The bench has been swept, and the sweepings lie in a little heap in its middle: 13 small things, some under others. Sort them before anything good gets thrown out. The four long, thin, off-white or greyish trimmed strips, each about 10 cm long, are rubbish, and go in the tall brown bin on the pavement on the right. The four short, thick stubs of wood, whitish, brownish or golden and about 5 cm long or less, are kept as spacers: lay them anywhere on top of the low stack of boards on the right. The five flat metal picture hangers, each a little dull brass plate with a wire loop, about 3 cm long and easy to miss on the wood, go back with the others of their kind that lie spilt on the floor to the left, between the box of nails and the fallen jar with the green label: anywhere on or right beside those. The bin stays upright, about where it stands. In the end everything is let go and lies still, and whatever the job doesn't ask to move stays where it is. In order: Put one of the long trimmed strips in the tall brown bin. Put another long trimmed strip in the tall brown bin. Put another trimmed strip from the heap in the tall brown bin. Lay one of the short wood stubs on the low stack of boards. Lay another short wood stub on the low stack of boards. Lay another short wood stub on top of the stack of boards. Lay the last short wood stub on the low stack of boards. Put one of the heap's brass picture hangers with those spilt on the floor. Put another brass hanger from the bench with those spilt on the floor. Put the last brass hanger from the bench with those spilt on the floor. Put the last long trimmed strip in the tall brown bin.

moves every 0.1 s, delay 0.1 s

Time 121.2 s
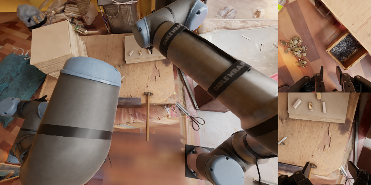C568 R520638364500600500598500519087 L371686281500600501570500571034

L594504573500496500500
L594504573500496500500
L594505574500496500500
L593504574500496500500
L594504575500495500500
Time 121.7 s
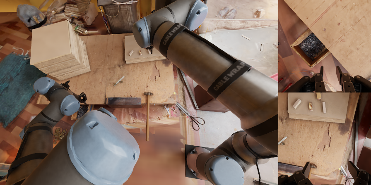C568 R520638364500600500598500519087 L401687306500600500567500575034

L594504575500495500500
L595504575500495501500
L591504572500496501500
L587504569500496501500
L575504559500497500500
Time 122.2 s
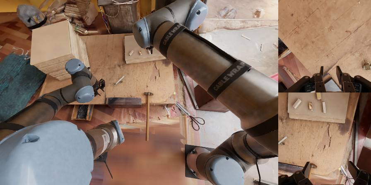C568 R520638364500600500598500519087 L428688328500600500563500578034

L563503550
L547503537
L535502527500498500500
L522501518
L513500511
